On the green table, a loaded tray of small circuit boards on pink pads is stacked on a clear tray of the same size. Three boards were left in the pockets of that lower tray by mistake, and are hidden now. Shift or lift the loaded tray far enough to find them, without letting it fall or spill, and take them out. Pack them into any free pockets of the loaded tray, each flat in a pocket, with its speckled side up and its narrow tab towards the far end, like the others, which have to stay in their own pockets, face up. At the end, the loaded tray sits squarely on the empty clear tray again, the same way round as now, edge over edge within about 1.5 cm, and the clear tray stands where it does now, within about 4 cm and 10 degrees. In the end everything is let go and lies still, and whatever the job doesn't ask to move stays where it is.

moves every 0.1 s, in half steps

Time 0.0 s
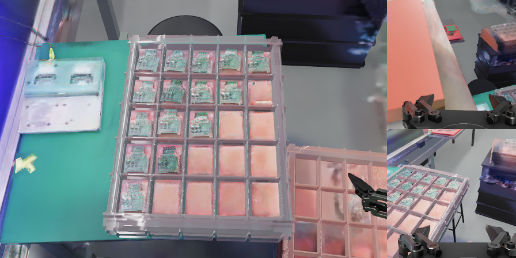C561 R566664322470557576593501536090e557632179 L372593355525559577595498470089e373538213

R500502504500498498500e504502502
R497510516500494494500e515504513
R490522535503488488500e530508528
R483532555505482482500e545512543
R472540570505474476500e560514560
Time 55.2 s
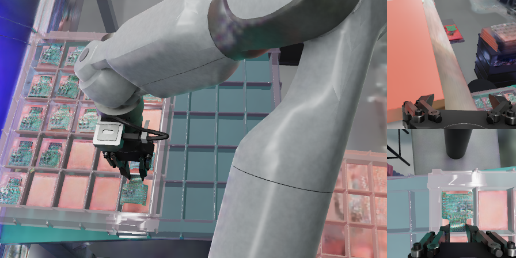C561 R465708335500599488400501507027e526568319 L372593355525559577595498470089e373538213

hold
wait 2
R500506500
R500512502
R500514502
R502514504e519528511
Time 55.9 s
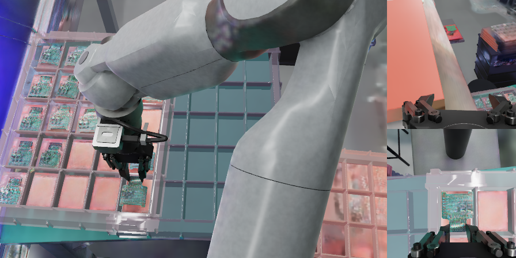C561 R464710335500599488400501507027e526569320 L372593355525559577595498470089e373538213

R504514504500502500490e523530511
R498512502
R500508502
R500508504
R500508504e514520507
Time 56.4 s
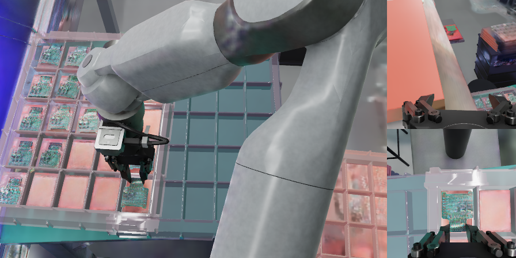C561 R464712335500599488400501508027e528574321 L372593355525559577595498470089e373538213

R502510504e516522507
R500510500
R502510502
R500510502
R500510504
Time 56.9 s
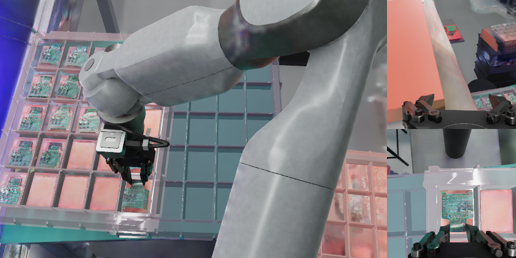C561 R464714335500599487400501508027e530577323 L372593355525559577595498470089e373538213

R502512502e510520507
R504508502e512516505
hold
hold
hold
hold
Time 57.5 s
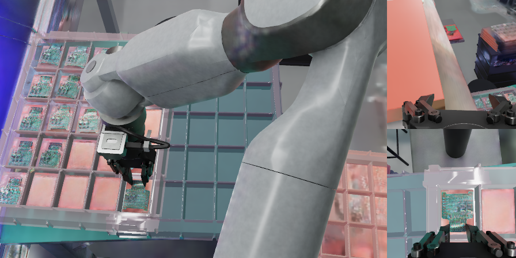C561 R464716335500599487400501508027e531579323 L372593355525559577595498470089e373538213

R500500502500500500514
R500500502502500500511
R500500502502500500508
hold
hold
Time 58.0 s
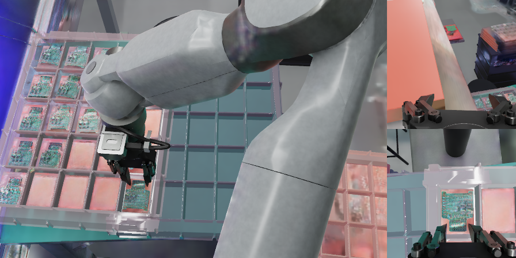C561 R464716336500599488400501508037e531579323 L372593355525559577595498470089e373538213

hold
R500474500
R500450500
R498434504
R498434504
R498460502
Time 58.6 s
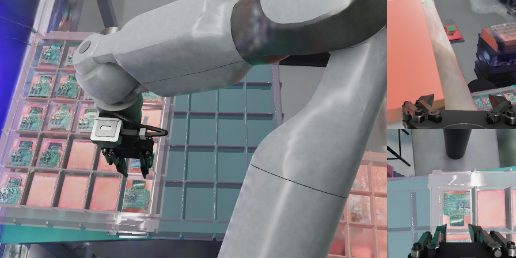C561 R464704336500599488400501508037e534573319 L372593355525559577595498470089e373538213

R500486502
hold
hold
R509506517504502498500e500502502
R526520568522504495500e504506502
R548532629543506493500e508512504
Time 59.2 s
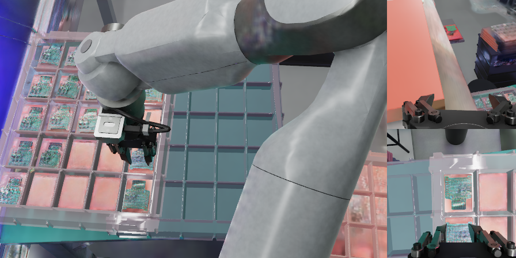C561 R467705346501600501400501510037e535572318 L372593355525559577595498470089e373538213

R559532658553504493500e512516505
R558520660554502495500e514518505
R546506633546498497500e512516503
R531500582528498498500e508512502
R514502531510500499500e504506502
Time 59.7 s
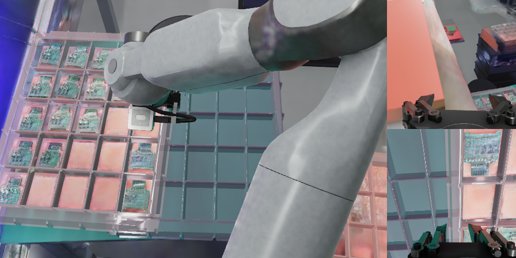C561 R477707378504592538400500510037e537575319 L372593355525559577595498470089e373538213

R506504506
R502504500
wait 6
R502506502
R500512502
R500514500
